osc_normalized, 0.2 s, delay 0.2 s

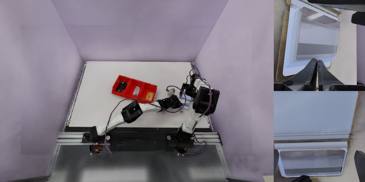R 324 -418 38, 14 -12 -98, -42 -91 5, 88. L 267 -365 25, 45 -78 -45, -12 -55 83, 0. Camera -169 13 969, 52 0 -86, 0 -100 0

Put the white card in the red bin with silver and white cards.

[0.000, 0.000, 0.000, -0.002, 0.005, 0.002, -1.00, -0.002, -0.002, -0.001, 0.000, 0.000, 0.000, 1.00]
